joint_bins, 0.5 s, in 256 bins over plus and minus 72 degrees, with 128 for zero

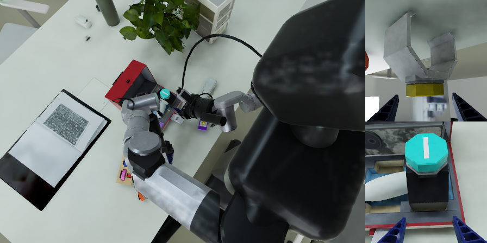R joints -9 -21 54 -113 30 69 -27, 358 -71 58, 78 4 -63, 4 -100 -1, 55. L joints -80 20 -102 -48 104 105 82, 244 210 96, -60 48 -64, -63 -78 1, 64. Camera 154 190 918, 15 -22 -96, -83 -56 0

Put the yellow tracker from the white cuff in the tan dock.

128 128 128 128 128 128 128 136 129 129 128 127 128 127 127 0
